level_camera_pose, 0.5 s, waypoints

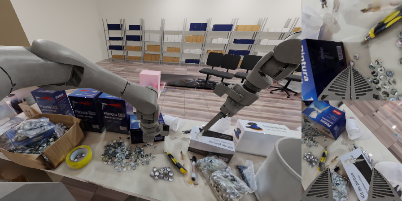R 315 412 476, -22 94 26, 76 0 65, 119. L 5 583 505, 3 93 38, -7 38 -92, 0. Base. Camera 635, 0 51 86, 100 -1 0
R579603369478594526576500565119 L501646376503593538493538408000 B500500500

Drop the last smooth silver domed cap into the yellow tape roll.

L502650379503592538493538408000
